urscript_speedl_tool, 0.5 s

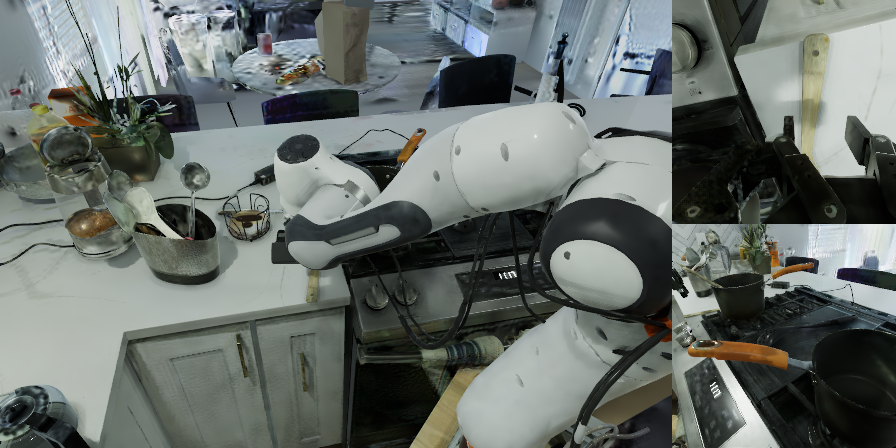R -53 656 692, 2 96 29, -100 1 5, 41. Camera 758, 0 63 78, 100 0 0

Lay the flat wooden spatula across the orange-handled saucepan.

speedl(in_tool([0.015, 0.006, 0.013, -0.01, -0.04, 0.00]), a=5)
rq_move(128)
